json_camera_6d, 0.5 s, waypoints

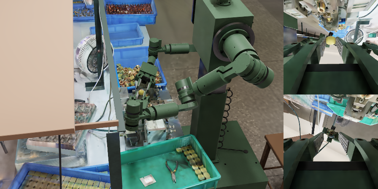R 5 -33 1855, -18 56 -81, 93 37 5, 44. L -3 -2 1811, 11 -39 91, -99 -1 12, 29. Camera 1346, 0 -78 -62
{"right": {"position": [0.005, -0.033, 1.855], "rotation": [-0.327, 0.740, 0.588, 0.929, 0.367, 0.054], "gripper": 0.044}, "left": {"position": [-0.003, -0.002, 1.811], "rotation": [0.036, 0.922, 0.387, -0.993, -0.010, 0.116], "gripper": 0.029}}

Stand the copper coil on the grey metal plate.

{"right": {"position": [0.018, -0.077, 1.921], "rotation": [-0.324, 0.738, 0.592, 0.929, 0.367, 0.050], "gripper": 0.046}, "left": {"position": [0.003, 0.047, 1.759], "rotation": [-0.054, 0.990, 0.128, -0.988, -0.071, 0.135], "gripper": 0.022}}
